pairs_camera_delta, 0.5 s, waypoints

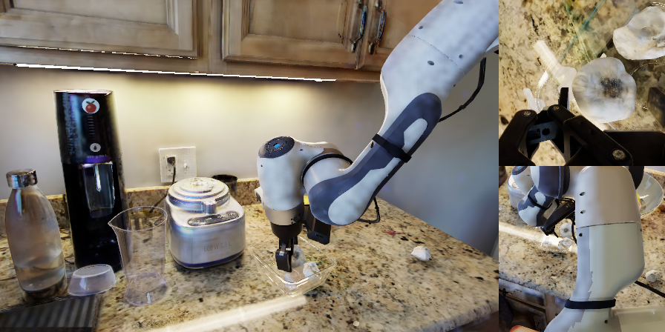R 108 234 715, 18 78 60, -31 62 -72, 77. Camera 465, 5 -95 -30

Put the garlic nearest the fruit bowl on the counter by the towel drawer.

position x=+0 y=-1 z=-1 rotation rx=-0.5 ry=+0.1 rz=-0.5 grip=-53
